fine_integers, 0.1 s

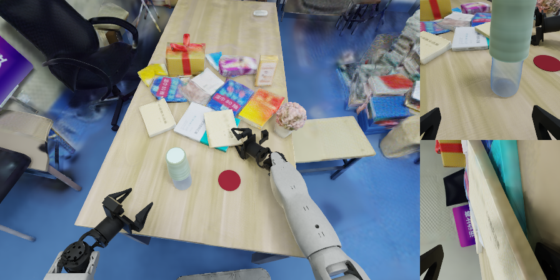R 664 -98 51, 79 55 -26, -21 -16 -96, 89. L 398 266 137, 77 -58 -27, -60 -80 -1, 89. Base. Head -5 56. Camera 164 55 799, 55 -5 -83, -9 -100 0
66362,-9753,5096,-16822,8653,-6754,8900,39837,26627,13706,21218,-7218,16126,8858,0,0,0,-879,9834

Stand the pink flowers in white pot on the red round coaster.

66101,-9766,5092,-16782,8687,-6761,8971,39843,26620,13717,21208,-7226,16139,8998,0,0,-1,-877,9839
